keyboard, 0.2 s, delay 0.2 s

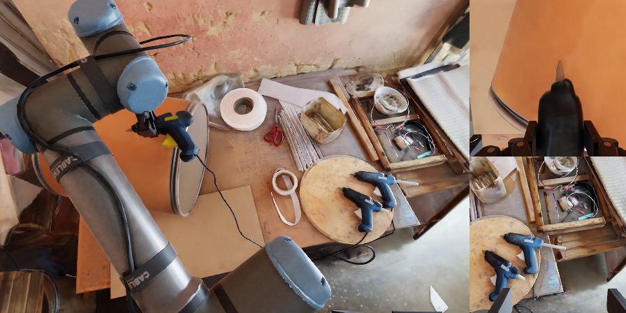R 665 627 239, 1 88 48, 100 -2 2, 87. L -211 585 381, 0 100 0, -20 0 98, 48. Camera 1058, 0 89 45, 100 0 0

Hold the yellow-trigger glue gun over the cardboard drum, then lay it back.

L> d52 f6 s21 e6 x40
